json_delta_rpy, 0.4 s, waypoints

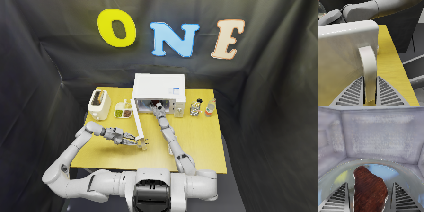R 758 41 75, 90 25 -35, 26 -96 0, 86. L 344 165 156, -3 -82 -57, -100 3 0, 23. Camera -111 -39 1319, 55 3 -83, 4 -100 -2

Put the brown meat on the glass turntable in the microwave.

{"right": {"position": {"x": -1.1, "y": -2.2, "z": 0.1}, "rotation": {"roll": -0.2, "pitch": -0.2, "yaw": -0.3}, "grip": 0.74}, "left": {"grip": 0.00}}
